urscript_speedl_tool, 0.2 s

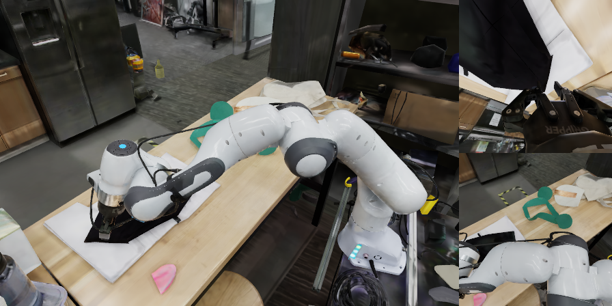R -372 771 567, -33 94 -3, 6 -1 -100, 40. Camera 838, 0 63 78, 100 -1 0

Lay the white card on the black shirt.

speedl(in_tool([0.058, -0.096, -0.178, -0.05, -0.09, 0.17]), a=5)
rq_move(139)
